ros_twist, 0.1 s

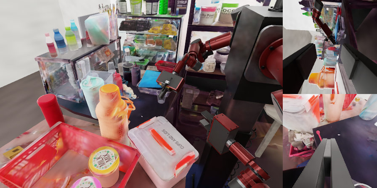R 410 -20 117, 38 68 -63, 88 -48 0, 0. L 182 162 157, 60 -80 1, -3 -4 -100, 43. Camera 307 770 675, 22 -79 -57, -96 -26 -1

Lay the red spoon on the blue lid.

right_twist: {linear: {x: -0.001, y: 0.100, z: -0.074}, angular: {x: 0.00, y: 0.00, z: 0.23}}
right_gripper: {position: 0.024}
left_twist: {linear: {x: 0.000, y: 0.000, z: 0.000}, angular: {x: 0.00, y: 0.00, z: 0.00}}
left_gripper: {position: 0.042}
